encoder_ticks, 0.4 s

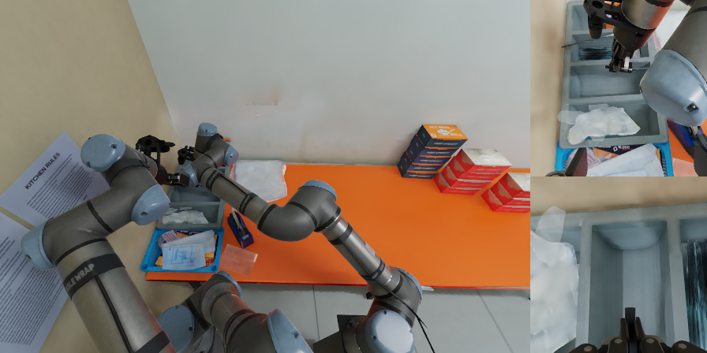R joints -37 -150 -30 -79 108 -36, 584 390 154, -14 33 -93, 99 4 -14, 8. L joints -45 -54 -111 -86 70 42, 374 361 409, 46 -3 -89, -2 -100 2, 88. Camera -80 46 975, 66 1 -75, 2 -100 0
1628,342,1707,1145,3282,1634,8,1531,1435,784,1068,2847,2528,88

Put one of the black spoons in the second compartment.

1635,327,1728,1141,3287,1657,0,1531,1435,784,1068,2847,2528,88
